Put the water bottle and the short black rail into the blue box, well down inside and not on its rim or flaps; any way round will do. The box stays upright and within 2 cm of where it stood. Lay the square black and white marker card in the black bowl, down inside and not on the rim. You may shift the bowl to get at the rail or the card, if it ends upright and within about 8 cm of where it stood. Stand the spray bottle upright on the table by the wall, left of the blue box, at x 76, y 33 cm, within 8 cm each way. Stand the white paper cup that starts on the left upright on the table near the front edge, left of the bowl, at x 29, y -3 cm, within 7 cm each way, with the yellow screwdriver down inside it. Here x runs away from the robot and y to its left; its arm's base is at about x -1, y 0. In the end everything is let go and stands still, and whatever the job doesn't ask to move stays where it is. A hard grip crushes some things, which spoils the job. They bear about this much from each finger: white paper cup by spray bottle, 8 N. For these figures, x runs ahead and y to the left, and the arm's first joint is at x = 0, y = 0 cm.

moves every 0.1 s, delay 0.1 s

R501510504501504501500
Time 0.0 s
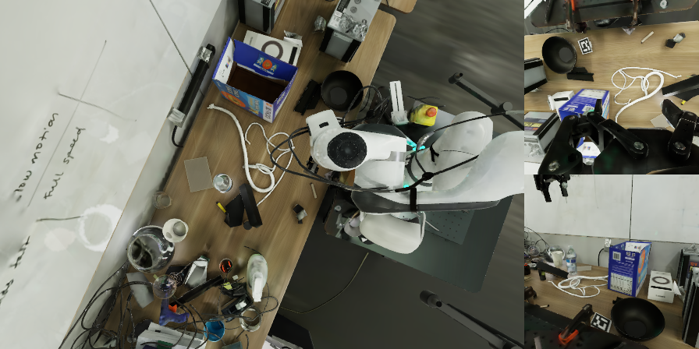C585 R546745289500599516457514411088e663651267

R501520508501508502500
R501537516503516503500
R501550523504521504500
R502562529506526505500
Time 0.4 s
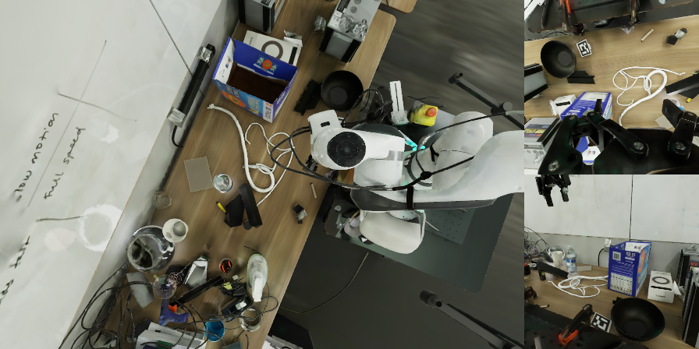C585 R546751290500599516448514415088e661651267

R503568532507529505500
R505571533508530505500
R507572532508531504500
R510571530508531504500
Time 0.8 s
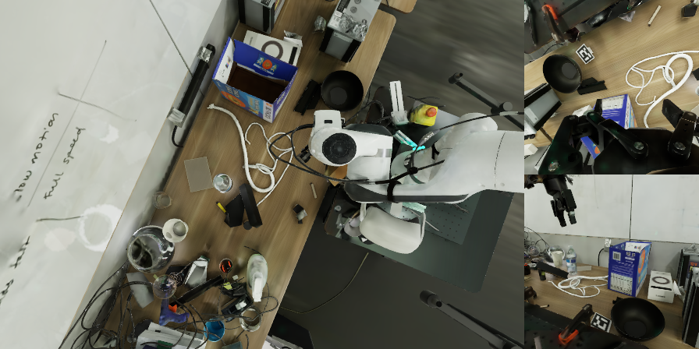C585 R548770299500597523426516434088e651649266

R513571528508531504500
R517570525507531503500
R520570523506531503500
R524569520505531503500
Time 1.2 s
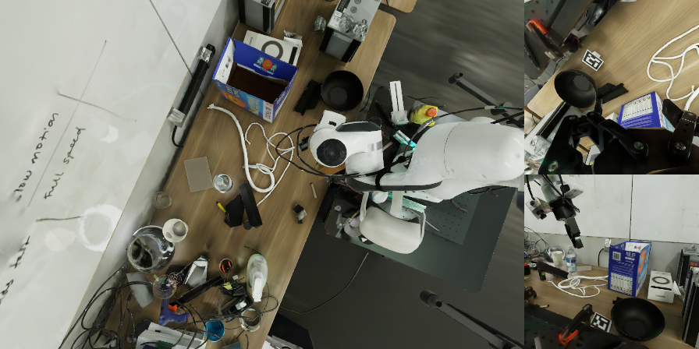C585 R554790309506594533409519462088e634648271

R527569517505531503500
R530569515504532503500
R531569514504533502500
R533565515504532500500
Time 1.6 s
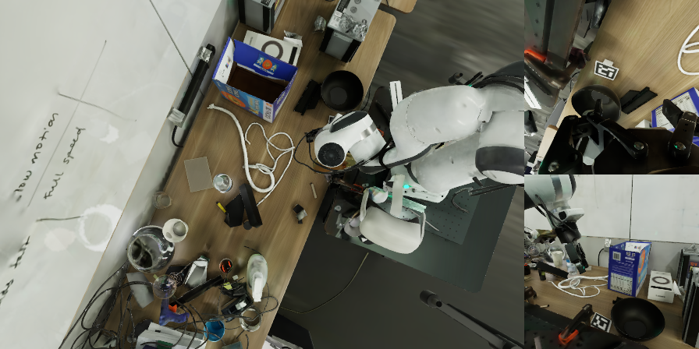C585 R566808316514591538402519492088e618650289

R533562516504530499500
R527552514504525499500
R522543512504520498500
R510528508503512499500
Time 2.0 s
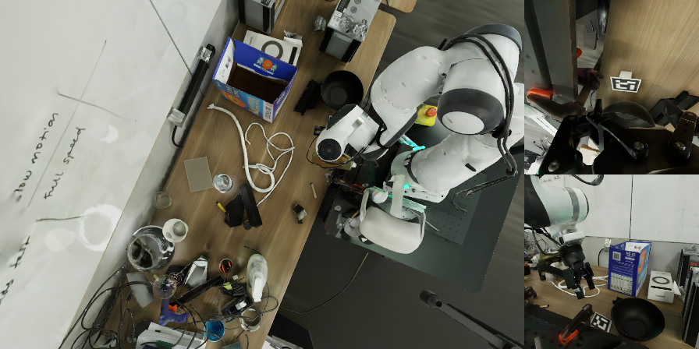C585 R577824320525590535404519521088e608659310

R502516506503506499500
R496507506503502500500
R495503506
R496501507
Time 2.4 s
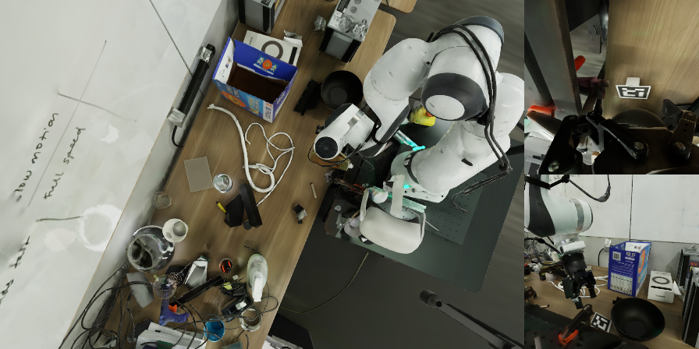C585 R580830320529590533406520528088e604664317

R497501507
R498501505
R499501503
hold
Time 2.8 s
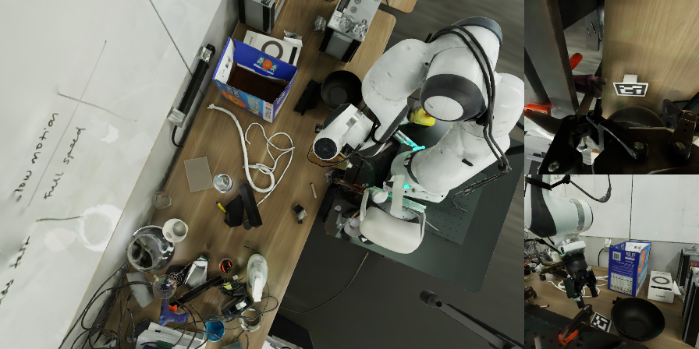C585 R579830322529589535406519529088e604664317

hold
hold
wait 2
R501506501
R501513502
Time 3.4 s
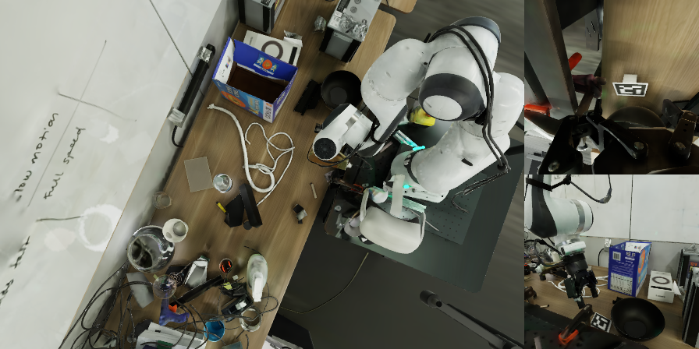C585 R579830322529589536406519529088e603665317

R502520503
R502524503
R502526503
R502526503
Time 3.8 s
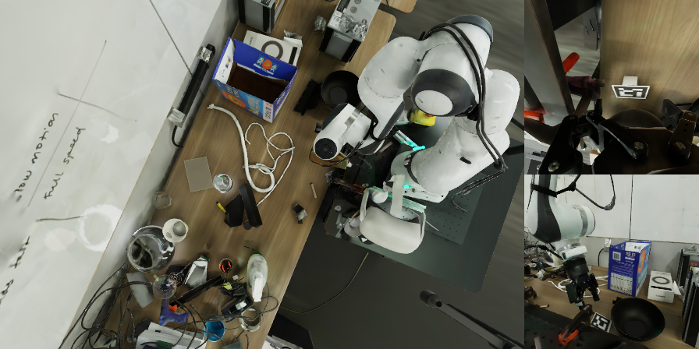C585 R580834323528589536406518528088e601668320

R502525502
R501524502
R501522501
R500520501
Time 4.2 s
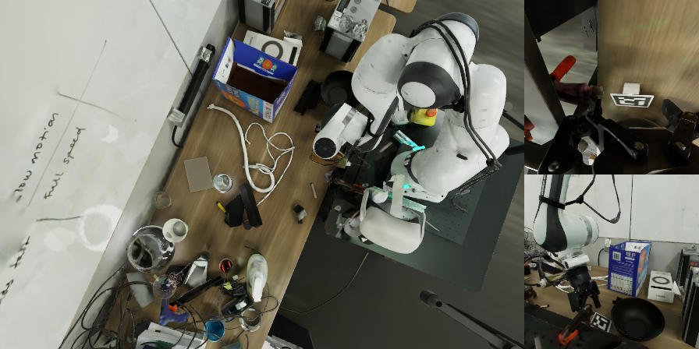C585 R581841325529589536406519529088e597674325

R500518501
R500517501
R500512500
R500507499
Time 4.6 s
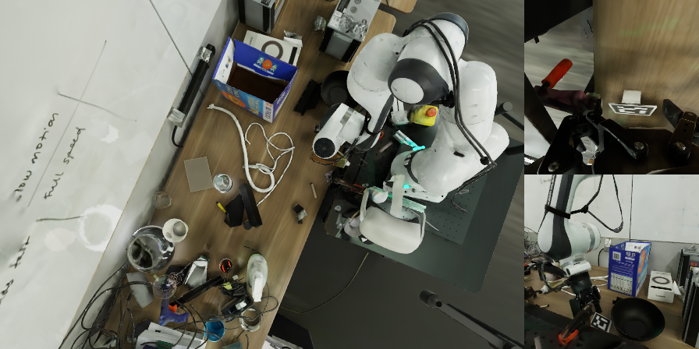C585 R581846326529589536406519529088e595679328

R499503499
R498500499
R498499499499500501460
R499499499499500501460
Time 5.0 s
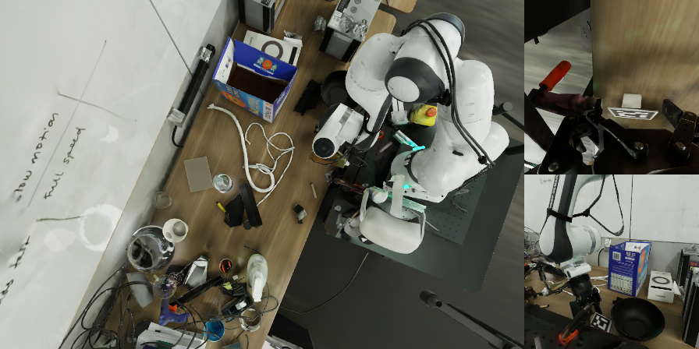C585 R581848326529589536406519529086e594681329

R499499499499500500460
R499499499499501500460
R499499499499501500460
R499499499499501500460
